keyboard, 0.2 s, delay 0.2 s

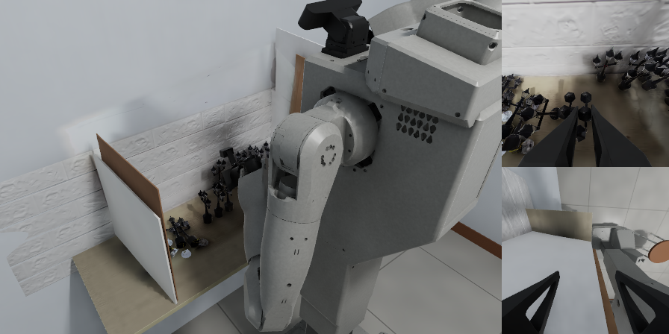R 338 556 1195, -2 100 -1, 64 0 -77, 90. L -89 821 1111, -48 66 57, 77 1 63, 21. Camera 965, 0 56 83, 100 0 0

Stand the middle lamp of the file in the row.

R> x1 L> d2 f4 w1 x13
